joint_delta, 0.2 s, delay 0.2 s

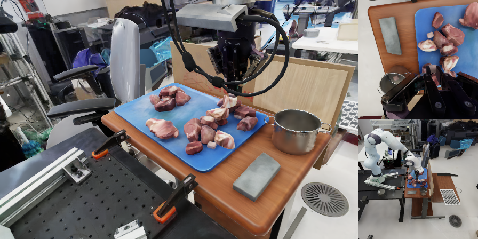R joints -10 13 0 -128 -1 141 -5, 538 -92 145, -1 1 -100, 7 100 1, 16. Camera 169 -349 358, 52 66 -54, 73 -67 -11

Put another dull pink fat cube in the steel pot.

R483525491617501411473501
